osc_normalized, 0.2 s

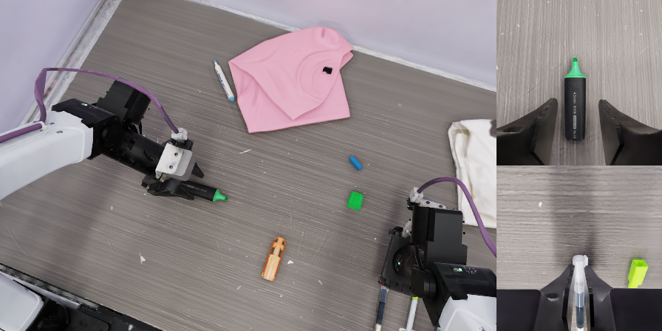R 288 -235 17, 30 2 -95, 4 -100 -1, 11. L 312 155 58, 2 -85 -53, -100 -2 -1, 42. Camera 148 -16 740, 32 12 -94, 34 -94 -1

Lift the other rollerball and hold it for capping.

[0.002, 0.003, -0.002, 0.005, -0.002, -0.001, 1.00, 0.000, 0.000, 0.000, 0.000, -0.004, -0.004, 0.04]
